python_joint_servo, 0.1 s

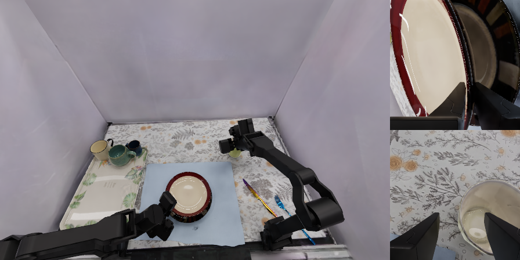R joints 13 89 62 -23 0 0, 404 -211 143, 63 14 -77, 23 -97 0, 39. L joints -74 46 20 -22 -19 71, 119 92 87, 49 -53 -70, -47 52 -72, 5. Camera -71 -13 797, 66 -1 -75, -3 -100 -2
right.servo_j([0.228, 1.555, 1.083, -0.402, 0.002, -0.003])
right.gripper.move(0.039)
left.servo_j([-1.296, 0.800, 0.343, -0.377, -0.330, 1.233])
left.gripper.move(0.005)

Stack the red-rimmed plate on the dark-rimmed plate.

right.gripper.move(0.040)
left.servo_j([-1.295, 0.825, 0.292, -0.302, -0.330, 1.233])
left.gripper.move(0.000)
